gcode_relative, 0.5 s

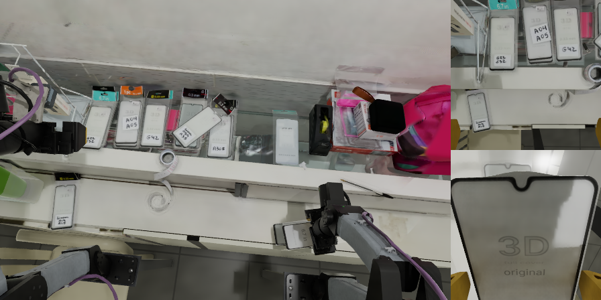R 158 -303 -33, -6 -2 -100, -97 -22 6, 74. L 277 359 308, 49 2 -87, 1 -100 -1, 93. Camera 54 -26 879, 36 2 -93, 10 -99 1

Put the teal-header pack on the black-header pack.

T1 G91 G1 X0.8 Y0.3 Z-63.5 A-0.1 B0.3 C0.0 S66.8
